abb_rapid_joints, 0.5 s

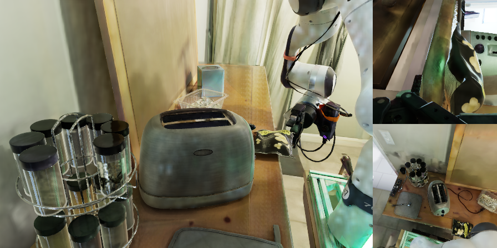R joints -46 39 -36 -123 41 70 -89, 178 -231 23, 36 92 -17, 7 16 98, 88. Camera 269 532 422, 27 -85 -44, -95 -30 -1
MoveAbsJ [-45.7,39.3,-35.9,-123.3,40.7,70.0,-89.4], vmax, fine, tool0;
g_MoveTo 88.0;

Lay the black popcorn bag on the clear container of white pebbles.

MoveAbsJ [-45.9,39.3,-35.8,-123.4,40.6,69.7,-89.7], vmax, fine, tool0;
g_MoveTo 33.5;
